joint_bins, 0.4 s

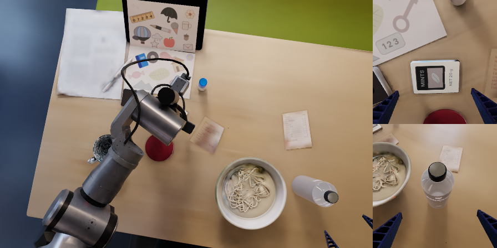R joints 26 -41 -45 -120 -89 78 -137, 269 -409 202, 60 38 -70, 53 -84 0, 103. L joints -56 9 -16 -57 21 88 83, 481 84 53, 17 -6 -98, -33 -94 0, 103. Camera 407 16 904, 6 2 -100, 18 -98 -1

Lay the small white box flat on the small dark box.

128 128 128 128 128 128 128 254 115 129 107 173 147 92 127 244
